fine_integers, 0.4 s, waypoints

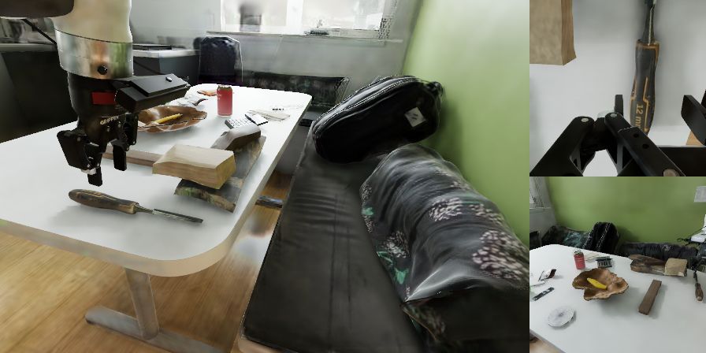R 378 -121 79, -6 14 -99, -94 -35 0, 58. Camera 181 -561 302, 76 46 -47, 54 -84 6
37778,-12092,7882,-25103,17358,1966,5781

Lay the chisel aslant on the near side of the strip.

37781,-12491,8344,-24866,17286,2227,5815
